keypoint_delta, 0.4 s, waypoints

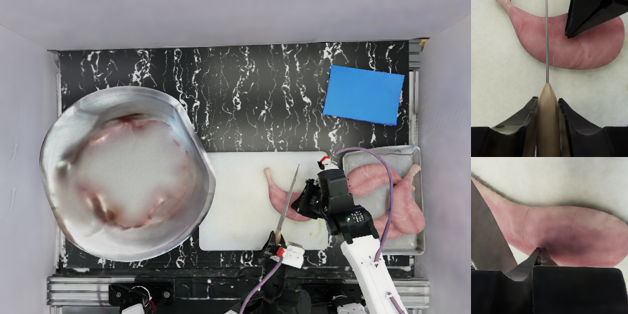R 173 796 -154, -30 95 9, 90 31 -31, 0. L 112 764 -242, 24 57 79, 95 2 -31, 20. Camera 852, -1 100 -2, 100 1 0

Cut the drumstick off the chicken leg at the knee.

R501508495505502497506501498 L504498499481503504519505492
